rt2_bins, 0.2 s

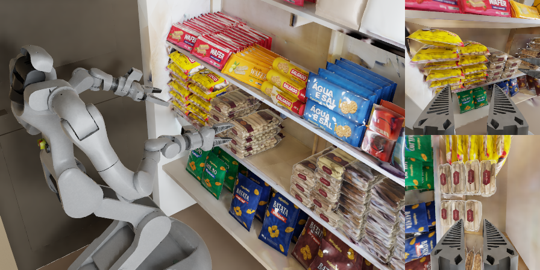R 448 -85 148, 98 5 -20, 20 1 98, 58. L 329 276 189, 86 -23 -45, -26 -96 0, 119. Base. Camera -624 -1432 1308, 47 68 -56, 82 -57 0

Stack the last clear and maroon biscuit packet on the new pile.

0 118 127 128 128 128 128 132 128 128 128 128 128 128 2 128 128 128
